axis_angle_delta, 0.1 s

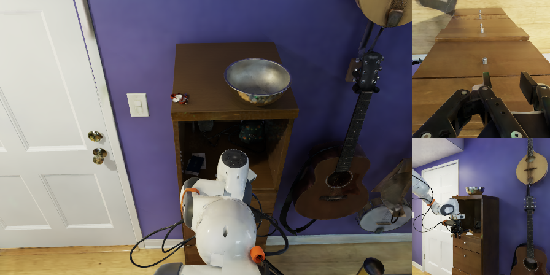R 474 -51 225, 19 2 -98, -4 100 1, 40. Camera -207 2 1199, 74 2 -68, 3 -100 0

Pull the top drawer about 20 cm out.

position: 1.3 -0.9 -0.5; rotation: -0.17 -0.94 0.31 1.2
